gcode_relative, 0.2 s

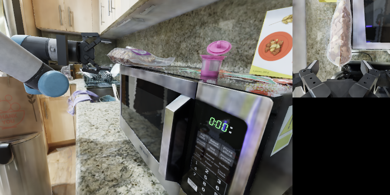R 639 29 322, 84 -55 -4, -3 2 -100, 85. Camera 322 -465 322, 71 65 -27, 69 -73 6

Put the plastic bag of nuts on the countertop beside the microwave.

G91 G1 X2.7 Y-1.8 Z-0.7 A-0.7 B-1.0 C0.4 S84.0
